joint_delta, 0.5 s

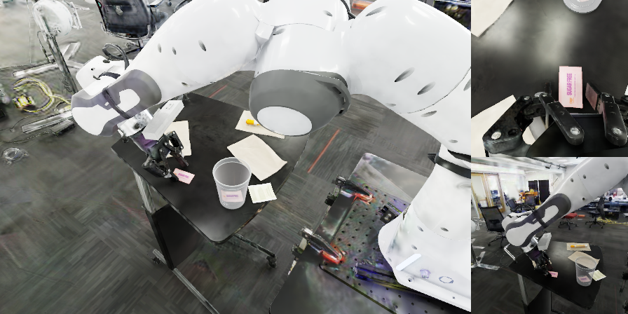R joints 32 61 -27 -69 19 94 -13, 585 135 16, -50 -17 -85, -28 96 -2, 50. Camera 147 475 624, 40 -56 -72, -81 -58 0

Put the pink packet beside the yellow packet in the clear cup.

R491505507508518513502460
